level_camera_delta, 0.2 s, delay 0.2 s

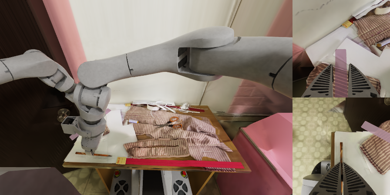R -246 506 287, -29 96 5, 5 -4 100, 2. L -283 500 539, 25 92 31, 79 0 -61, 48. Base. Camera 549, 0 58 81, 100 0 0

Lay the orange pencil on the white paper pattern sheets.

R499516499500500500498 L498457500500500501502 B500500500
